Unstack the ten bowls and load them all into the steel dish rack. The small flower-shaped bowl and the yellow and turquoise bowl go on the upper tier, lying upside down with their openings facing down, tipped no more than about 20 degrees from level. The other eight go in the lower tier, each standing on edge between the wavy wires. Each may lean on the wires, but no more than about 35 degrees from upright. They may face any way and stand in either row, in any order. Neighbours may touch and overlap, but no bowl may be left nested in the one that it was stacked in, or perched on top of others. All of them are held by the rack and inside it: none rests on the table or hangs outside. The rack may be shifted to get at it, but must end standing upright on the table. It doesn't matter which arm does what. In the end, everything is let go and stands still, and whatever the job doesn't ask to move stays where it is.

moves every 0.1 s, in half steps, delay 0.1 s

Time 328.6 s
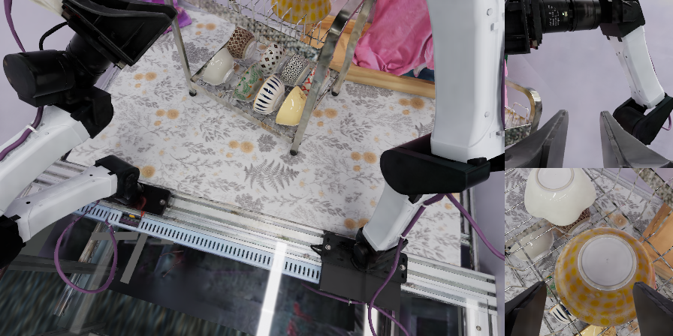C566 R523558370469537587594501534061 L472560332577437511488469406023

hold
hold
R499496498
hold
hold
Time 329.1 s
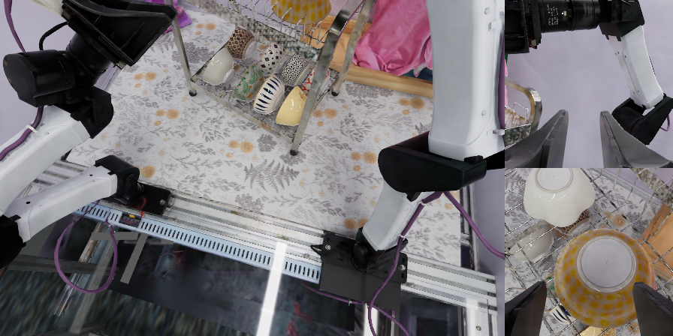C566 R523558370469537587594501533061 L472560332577437511488469406023

hold
hold
hold
hold
hold
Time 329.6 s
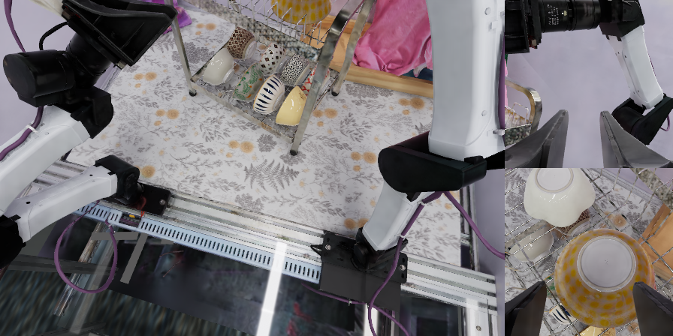C566 R523558370469537587594501533061 L472560332577437511488469406023

hold
hold
hold
hold
hold
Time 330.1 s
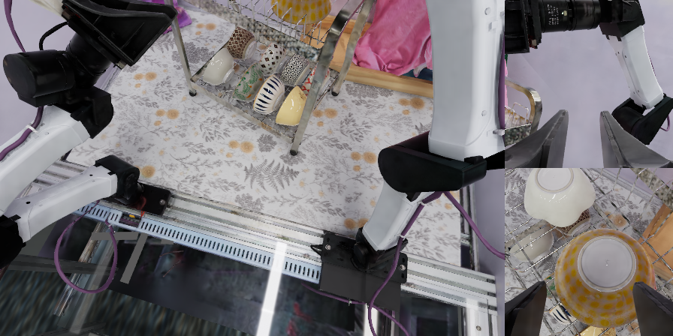C566 R523558370469537587594501533061 L472560332577437511488469406023

hold
hold
hold
hold
hold
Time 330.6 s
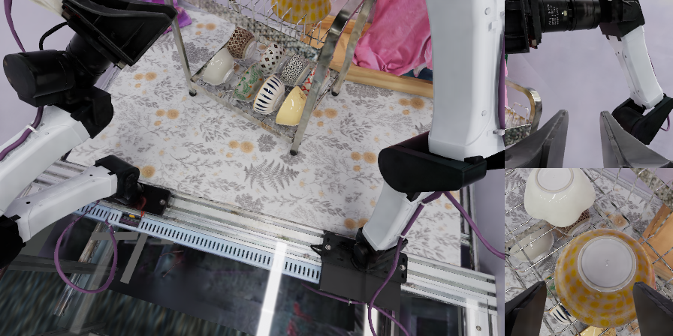C566 R523558370469537587594501533061 L472560332577437511488469406023

done
